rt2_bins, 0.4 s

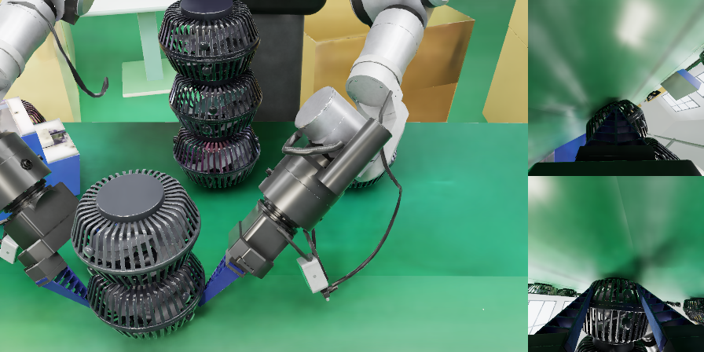R 510 -206 27, 32 57 -76, -93 33 -14, 78. L 535 -82 27, 44 -62 -65, 85 7 52, 0. Camera 976 -3 596, -77 0 -63, 0 100 0

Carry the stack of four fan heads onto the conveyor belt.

0 129 129 128 128 128 128 62 128 127 127 129 127 127 255
